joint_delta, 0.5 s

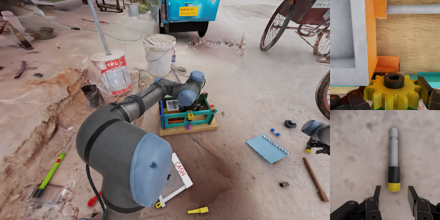R joints -131 -123 -95 -40 91 -3, 430 -861 43, 16 -13 -98, -63 -77 0, 40. L joints -114 -127 -70 -74 92 -35, 605 -107 121, -1 4 -100, 17 -98 -4, 67. Camera 94 4 750, 66 6 -75, 6 -100 -3

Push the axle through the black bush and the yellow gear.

R500471500529500500501 L500500500500500500460
